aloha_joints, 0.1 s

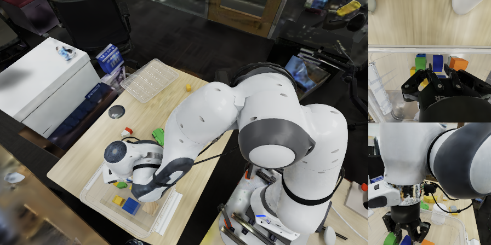R joints 1 25 26 -125 -19 148 -58, 493 262 67, 1 0 -100, -98 -18 -1, 44. Camera 203 311 939, 31 -40 -86, -79 -61 0
[0.020, 0.431, 0.456, -2.189, -0.328, 2.585, -1.017, 0.50]

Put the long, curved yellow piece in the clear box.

[-0.073, 0.260, 0.547, -2.218, -0.181, 2.449, -1.130, 0.52]
